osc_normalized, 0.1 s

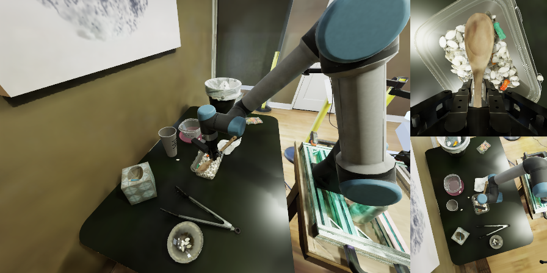R 534 37 74, -6 -12 -99, 90 -43 0, 18. Camera 346 569 643, 31 -73 -61, -93 -38 -2

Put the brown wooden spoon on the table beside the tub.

[-0.002, 0.001, 0.090, 0.000, 0.001, -0.006, 1.00]
